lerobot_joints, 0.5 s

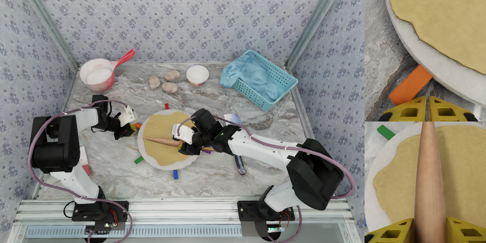R joints 46 86 49 -13 -19 -28, 230 6 96, 19 65 -74, 98 -20 7, 27. L joints 1 103 53 -28 39 66, 333 217 23, 20 -61 -76, -93 -36 5, 0. Camera -113 -3 857, 50 0 -86, 0 -100 -1
{"right_j1.pos": 45.6, "right_j2.pos": 86.5, "right_j3.pos": 49.3, "right_j4.pos": -13.5, "right_j5.pos": -18.5, "right_j6.pos": -27.5, "right_grip.pos": 29, "left_j1.pos": 1.0, "left_j2.pos": 102.7, "left_j3.pos": 53.2, "left_j4.pos": -27.7, "left_j5.pos": 39.2, "left_j6.pos": 66.3, "left_grip.pos": 0}

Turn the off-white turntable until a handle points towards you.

{"right_j1.pos": 46.9, "right_j2.pos": 91.0, "right_j3.pos": 55.9, "right_j4.pos": -15.1, "right_j5.pos": -25.7, "right_j6.pos": -34.3, "right_grip.pos": 18, "left_j1.pos": -0.5, "left_j2.pos": 104.5, "left_j3.pos": 55.3, "left_j4.pos": -25.2, "left_j5.pos": 36.8, "left_j6.pos": 64.1, "left_grip.pos": 0}
